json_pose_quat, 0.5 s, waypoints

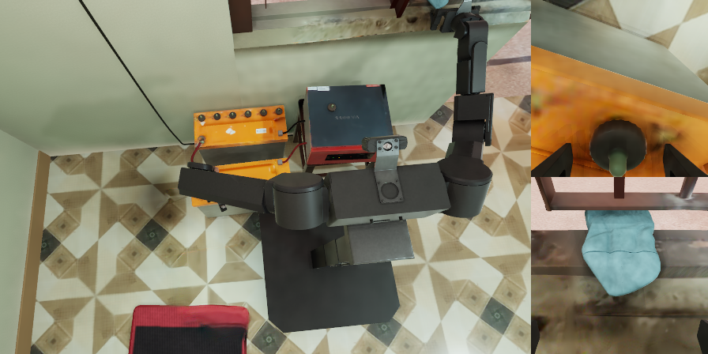R 647 -401 938, 89 0 -47, 0 -100 1, 99. L 209 483 399, 0 0 -100, -37 93 0, 56. Camera -165 293 1837, 29 -2 -96, -8 -100 0
{"right": {"position": [0.647, -0.401, 0.938], "rotation": [0.002, 0.856, 0.004, 0.517], "gripper": 0.099}, "left": {"position": [0.209, 0.483, 0.399], "rotation": [0.002, -0.186, 0.983, 0.001], "gripper": 0.056}}

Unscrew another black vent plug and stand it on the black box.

{"right": {"position": [0.648, -0.402, 0.938], "rotation": [0.001, 0.858, 0.005, 0.514], "gripper": 0.100}, "left": {"position": [0.209, 0.484, 0.395], "rotation": [0.002, -0.194, 0.981, -0.001], "gripper": 0.058}}
